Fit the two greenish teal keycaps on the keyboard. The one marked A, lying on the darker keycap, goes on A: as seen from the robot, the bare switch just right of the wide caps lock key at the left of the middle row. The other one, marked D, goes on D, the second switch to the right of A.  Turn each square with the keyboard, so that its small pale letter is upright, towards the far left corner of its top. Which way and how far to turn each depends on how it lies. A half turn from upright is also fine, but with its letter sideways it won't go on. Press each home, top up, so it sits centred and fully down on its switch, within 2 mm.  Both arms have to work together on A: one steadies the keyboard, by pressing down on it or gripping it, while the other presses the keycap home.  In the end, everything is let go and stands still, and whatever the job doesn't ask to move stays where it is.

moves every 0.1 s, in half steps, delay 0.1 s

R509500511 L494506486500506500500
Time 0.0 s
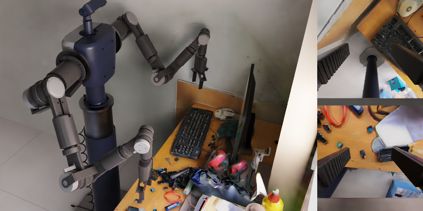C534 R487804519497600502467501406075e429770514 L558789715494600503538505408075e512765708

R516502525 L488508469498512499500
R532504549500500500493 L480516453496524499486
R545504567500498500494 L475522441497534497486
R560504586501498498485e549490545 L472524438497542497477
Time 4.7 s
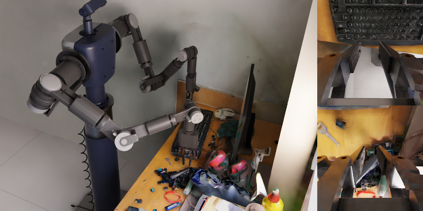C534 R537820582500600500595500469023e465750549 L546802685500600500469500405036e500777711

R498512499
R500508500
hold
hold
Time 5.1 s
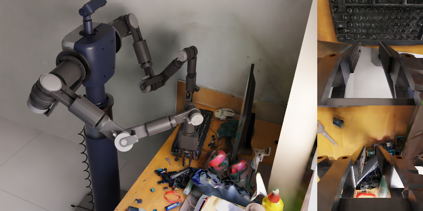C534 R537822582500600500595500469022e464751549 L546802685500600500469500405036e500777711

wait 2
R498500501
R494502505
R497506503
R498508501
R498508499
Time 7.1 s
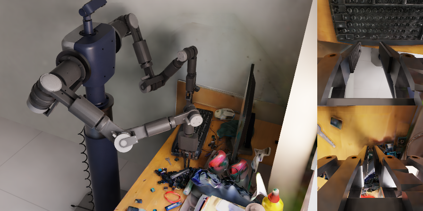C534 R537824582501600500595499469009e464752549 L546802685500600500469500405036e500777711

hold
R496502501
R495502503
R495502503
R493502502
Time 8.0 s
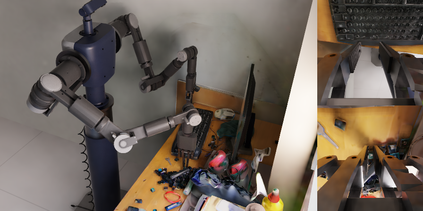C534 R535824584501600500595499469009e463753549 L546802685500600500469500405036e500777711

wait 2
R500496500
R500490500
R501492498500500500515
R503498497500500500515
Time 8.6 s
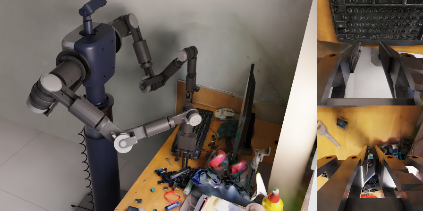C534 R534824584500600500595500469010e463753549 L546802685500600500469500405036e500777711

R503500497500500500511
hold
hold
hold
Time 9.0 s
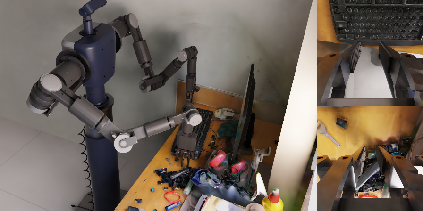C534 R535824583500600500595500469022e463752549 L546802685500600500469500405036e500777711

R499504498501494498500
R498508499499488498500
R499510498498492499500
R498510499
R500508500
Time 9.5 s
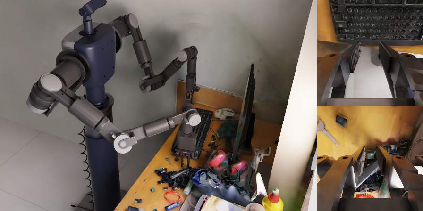C534 R535824583501600499597499474022e463753548 L546802685500600500469500405036e500777711

R498508499
R498506499500500500488
R500502500500500500488
R496502499502500501491
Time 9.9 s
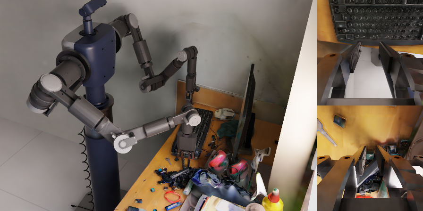C534 R536825583502600499597498474016e463753548 L546802685500600500469500405036e500777711

R496502501
R496504499
R496504499
R496504501
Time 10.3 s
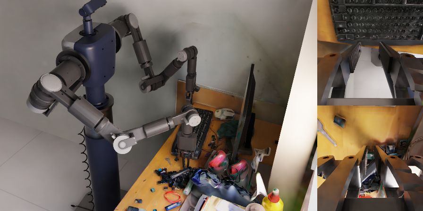C534 R536824583503600500597498474013e463753548 L546802685500600500469500405036e500777711

R498504499
R496504499
R496504501
R498504499
R496504499
R496504499
R496504499
R496504499499502502507
R498502499499502502514
R500500500499500502510
R500502500500500500515
R504502499500500500508
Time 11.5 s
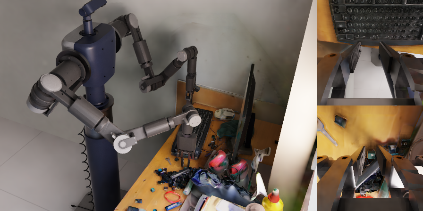C534 R535825583501600500596499474023e463753548 L546802685500600500469500405036e500777711

R505502497500500500514
R505502497500500500510
R502500499500500500507
R502496501
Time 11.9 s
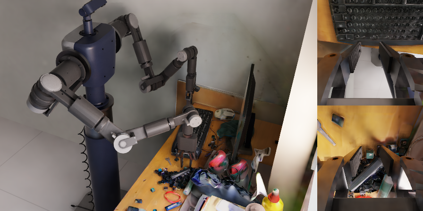C534 R536825582501600500596499474035e463752548 L546802685500600500469500405036e500777711

R500488500
R500482500
R498488501500500500485
R495496503500500500485
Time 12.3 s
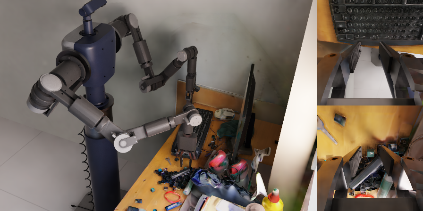C534 R535824582501600500597499474034e463752548 L546802685500600500469500405036e500777711

R496500501500500500489
hold
hold
hold
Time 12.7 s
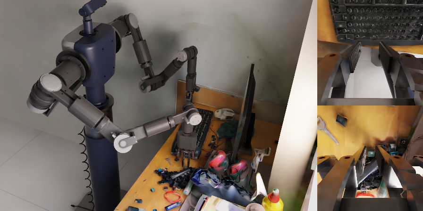C534 R535823583501600500597499474019e463752548 L546802685500600500469500405036e500777711

hold
R501502511
R500504521499502502500
R500508515
R502512509
R499514504
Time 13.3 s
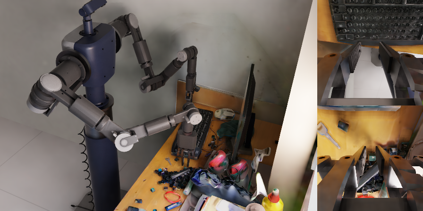C534 R535824585500600500596500473019e464752550 L546802685500600500469500405036e500777711

R499514502
R501510498500500500511
R501506498500500500510
R501504496500500500516
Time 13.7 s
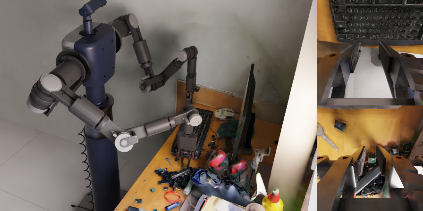C534 R536826585500600500596500472024e463752551 L546802685500600500469500405036e500777711

R502502494500500500510
R502500494
R500498494498500499496
R498498491498500499490
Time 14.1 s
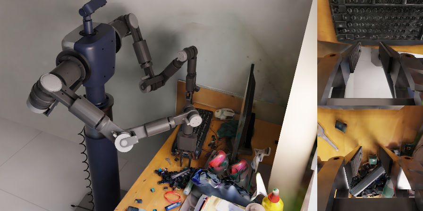C534 R535827585500600500596500473034e463753550 L546802685500600500469500405036e500777711

R498498491501500498491
R498500493
R498500493
R499500496
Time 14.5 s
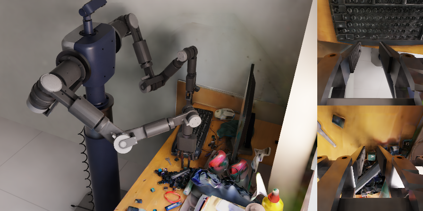C534 R535826583501600499596499473023e463753549 L546802685500600500469500405036e500777711

hold
hold
hold
R500500500500500500487
R501500498500500500487
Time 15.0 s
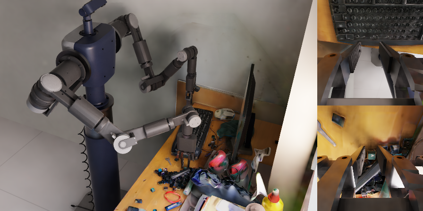C534 R535826583501600499596499473021e463753549 L546802685500600500469500405036e500777711

R501500498500500500491
R500500500500500500495
R500500500500500500495
R500500500500500500495
R499492502500500500504
R496484505
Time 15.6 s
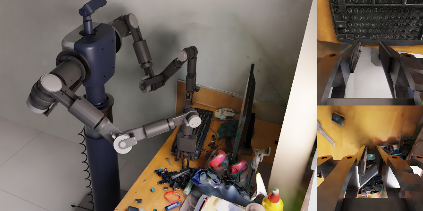C534 R535826583501600499596499473015e463753549 L546802685500600500469500405036e500777711

R494466519
R492452529
R495456526
R498464522
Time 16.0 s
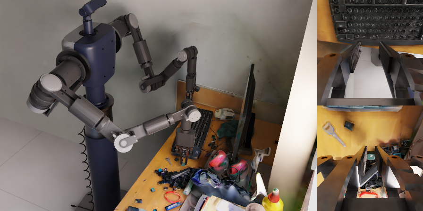C534 R533820586500600499596500472015e463752549 L546802685500600500469500405036e500777711

R499482512
R501494504
hold
hold
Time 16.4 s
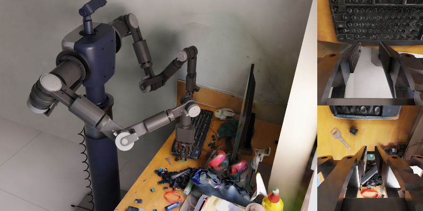C534 R533816588501600499596499473015e464751550 L546802685500600500469500405036e500777711

R494500513
R487500523
R473500549
R460502566499502502500
R450502586
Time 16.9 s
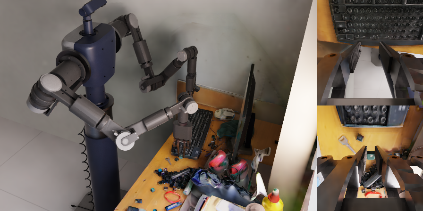C534 R529816595501600499596499471015e464753554 L546802685500600500469500405036e500777711

R445502598
R441504604500500500500
R441506602502502501500
R454530580e489516532
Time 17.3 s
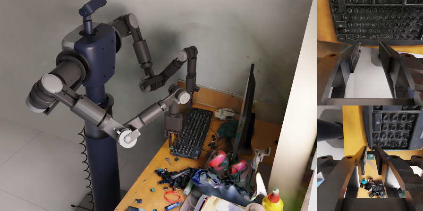C534 R518816614500600499595500469015e462757563 L546802685500600500469500405036e500777711

R467554557500500500500e486518519
R481552524
R491542510
R498530501
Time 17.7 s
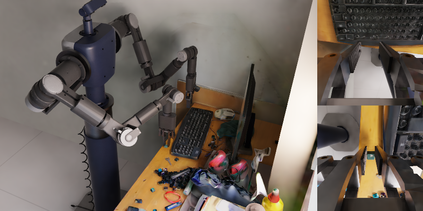C534 R513825623500600499595499469015e459761568 L546802685500600500469500405036e500777711

R498520499
R498510499500502500514
R498504499500502500512e506492487
R500502500500500500509e508492488
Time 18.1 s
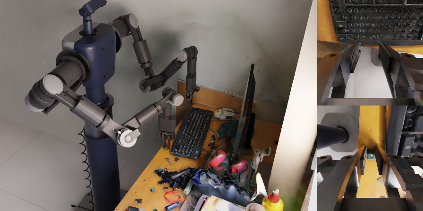C534 R512829624500600500595500468021e458762568 L546802685500600500469500405036e500777711

R504500493
hold
hold
hold
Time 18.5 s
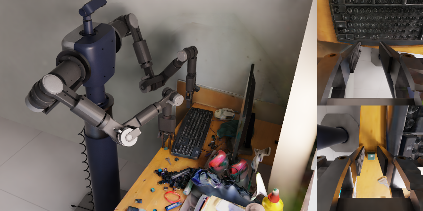C534 R512829624500600499595499468025e459761567 L546802685500600500469500405036e500777711

hold
R500486500
R500472500
R498450485 L492502485
R494432469 L484504470e501502502
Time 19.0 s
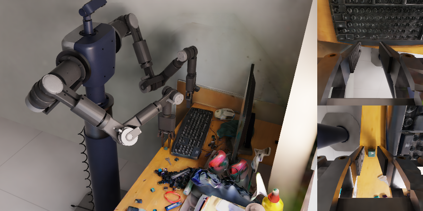C534 R511825623500600499595500469025e459760565 L545802685500600500469500405036e500777711

R488452426501510498500 L466506438e493502490
R482478391501518498500 L457510419
R476498368500528500506e465522390 L440514391
R472502367500534500506e458520392 L429516378
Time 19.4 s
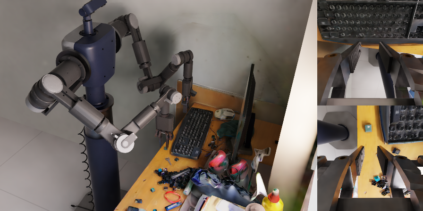C534 R508816608500600499592500460026e458761553 L539803671500600500469500405036e498776707

R473502363498538499508 L425514372e501486473
R472502365500540500505 L430514376e525476484
R470502366500540500506 L436514382
R470502366500540500500 L437512380
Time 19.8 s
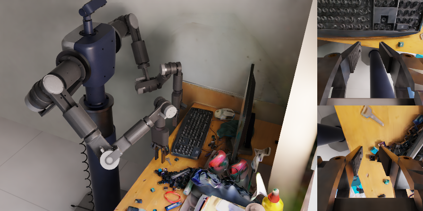C534 R502816581500600500577500437033e448764533 L523807644499600499470499405036e497773700

R469502368500536500500 L444518392e545446473
R469502368498532499500 L457526413
R474516388498522501500 L478532452
R480530411499512502500 L496534484
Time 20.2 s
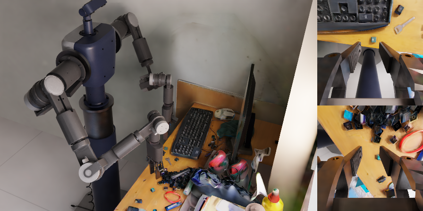C534 R497816556501600500560499420035e436766517 L512812623499600500469499405036e504764694

R487536452e461496462 L499522498
R493536481e477498479 L498508501
R495520494 Le513494506
R496506499 Le513494506
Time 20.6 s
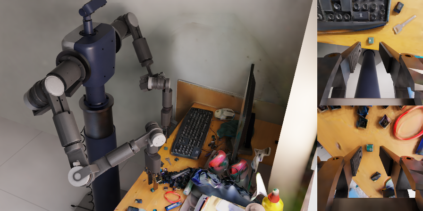C534 R495822547501600500557500418035e429765510 L511815622499600500469500405036e504764694

L506500502
hold
hold
L501516498501500498500
L501530496
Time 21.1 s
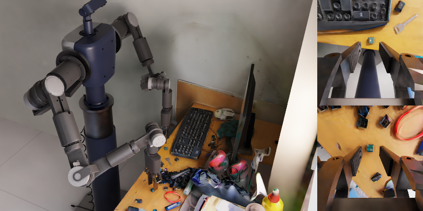C534 R495823547501600500557500418035e429766510 L511816622500600500469500405036e505764695

R498512499 L501548496
R496526499498502499500 L499562496
R496528501 L498548501
R496522501e492496491 L497530503
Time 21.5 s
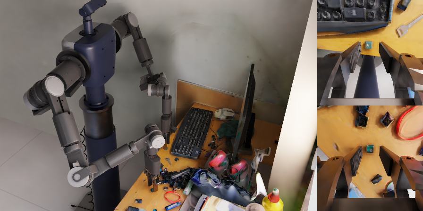C534 R495826547501600499556499417035e428766510 L512825621500600500469500405036e504766696

R498512499500500500475e495490488 L499516502500500500473
R499504496500500500475 L499508502500500500473e489510501
R501500498500500500483 L500502500500500500483e490508499
hold
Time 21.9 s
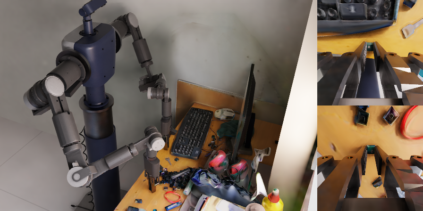C534 R494828547501600499556499417014e427766509 L512828621501600500469500405013e503768697

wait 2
R500500500500500500505 L500500500500500500506
R500478500 L500478500
R500454500 L501458502
R504444499 L501448498
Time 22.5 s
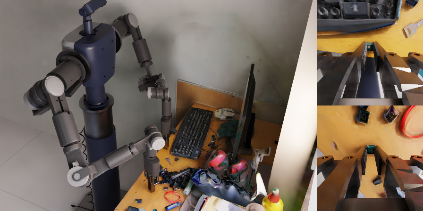C534 R493826547500600499556500417014e428765509 L512826622501600501469501405013e503767697

R504444499 L501444496
R504468499 L501466496
R504490499 L501488496
hold
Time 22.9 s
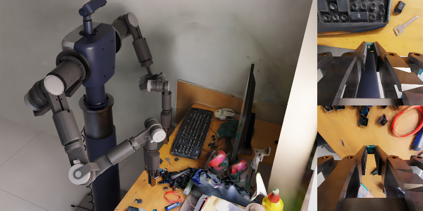C534 R494817547500600499556499417014e431762508 L512818621501600500468500405013e504765695

hold
L505500504e499502502
L525500515e503508511
L547498532498502501500e505516524
L570498553497502503500e508524538
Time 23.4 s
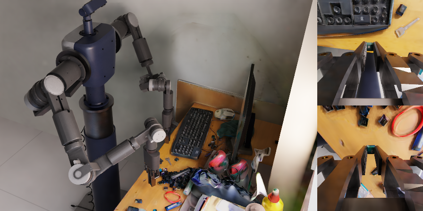C534 R494817547500600499556499417014e431762508 L515817623501600500468500405013e504765696

L588502577497502503500e509528548
L601504598e508532559
L607506620497498503500e507532562
L606506637e504532566
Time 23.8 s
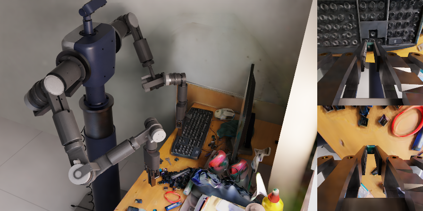C534 R494817547500600499556499417014e431762508 L534817640499600497465497406013e506771706

L602506652e501530567
L589506661502494499500e500528566
L574506661503494497500e497524562
L557504650502494499500e495522555
